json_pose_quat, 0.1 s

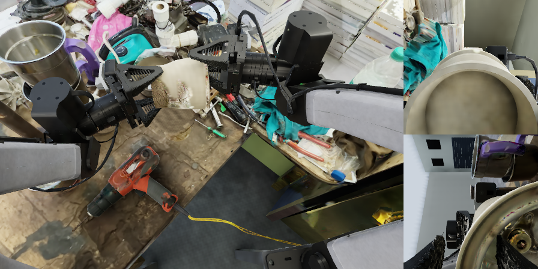R 385 -22 294, 30 95 -8, -2 -8 -100, 45. L 376 55 242, 43 -90 -1, 2 0 100, 91. Camera 73 25 633, 43 -10 -90, -14 -99 4
{"right": {"position": [0.385, -0.022, 0.294], "rotation": [0.669, -0.727, 0.110, -0.105], "gripper": 0.045}, "left": {"position": [0.376, 0.055, 0.242], "rotation": [0.689, 0.691, 0.163, 0.146], "gripper": 0.091}}

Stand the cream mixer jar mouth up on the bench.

{"right": {"position": [0.384, -0.022, 0.294], "gripper": 0.040}, "left": {"rotation": [0.689, 0.691, 0.162, 0.146], "gripper": 0.050}}
